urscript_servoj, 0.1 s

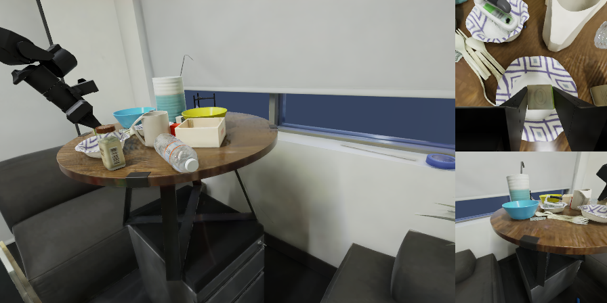R joints 20 90 56 -27 20 33, 364 71 81, 54 -17 -82, -30 -95 0, 26. Camera 76 -619 230, 74 56 -36, 59 -81 -5
servoj([0.3522, 1.5794, 0.9728, -0.4698, 0.3510, 0.5689])
rq_move(176)

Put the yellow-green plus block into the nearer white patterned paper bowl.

servoj([0.3420, 1.5716, 0.9533, -0.4541, 0.3492, 0.5606])
rq_move(255)
